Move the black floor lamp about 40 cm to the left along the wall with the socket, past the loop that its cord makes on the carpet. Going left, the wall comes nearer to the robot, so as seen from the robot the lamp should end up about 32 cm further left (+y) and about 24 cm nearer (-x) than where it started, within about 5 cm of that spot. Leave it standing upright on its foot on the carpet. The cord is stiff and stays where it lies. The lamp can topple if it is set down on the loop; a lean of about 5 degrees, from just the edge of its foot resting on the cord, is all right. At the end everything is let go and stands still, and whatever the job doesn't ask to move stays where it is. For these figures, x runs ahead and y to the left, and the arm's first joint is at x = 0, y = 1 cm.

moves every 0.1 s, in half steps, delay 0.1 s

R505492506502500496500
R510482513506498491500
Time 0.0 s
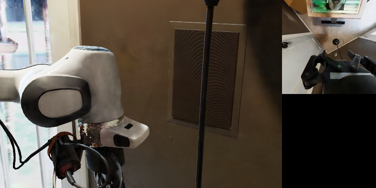C517 R484610393509600497464506593090e366547351

R523458530513496478500
R533434548521494464500
R534416559527492455500
R533406565527490452500
R531408564529490451500
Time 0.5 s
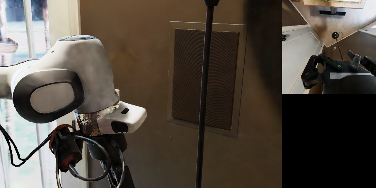C517 R491600401528596508462503592090e363550348

R531412564530490453500
R531416562530490453500
R531418562530490453500
R531418562530490453500
R531418562527490452500
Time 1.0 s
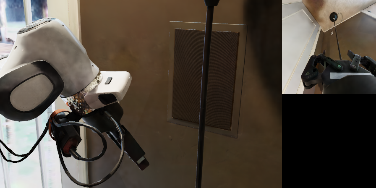C517 R499582412554580526457499590090e359554344

R531418562527490452500
R531418562527490452500
R531416562528490454500
R531416562528488454500
R534416562527488455500
